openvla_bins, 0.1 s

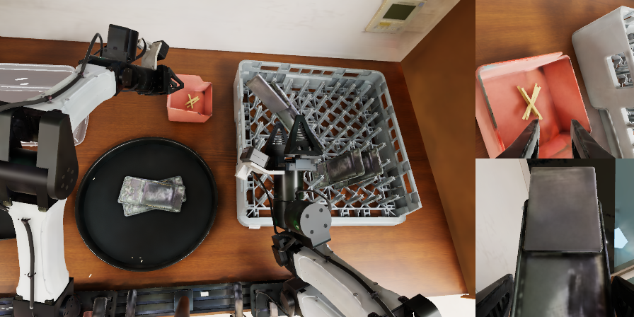R 98 -65 548, 1 -100 4, 34 -3 -94, 73. L -169 -202 780, 57 -7 82, 82 6 -57, 24. Camera 760, 15 -39 -91

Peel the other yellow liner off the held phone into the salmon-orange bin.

130 129 129 128 130 127 147 123 129 120 132 127 138 70
